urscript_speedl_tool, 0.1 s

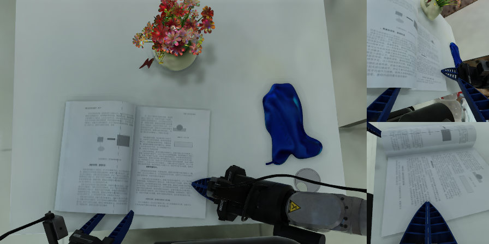R 35 1030 42, -78 59 21, 25 -2 97, 0. L -147 963 -26, 56 40 73, 63 -77 -6, 102. Camera 1043, 0 98 19, 100 0 0

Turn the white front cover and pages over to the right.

speedl(in_tool([0.007, -0.001, -0.001, 0.00, 0.00, 0.00]), a=5) # right
rq_move(255) # right
speedl(in_tool([0.034, 0.113, 0.000, -0.04, 0.02, 0.19]), a=5) # left
rq_move(0) # left
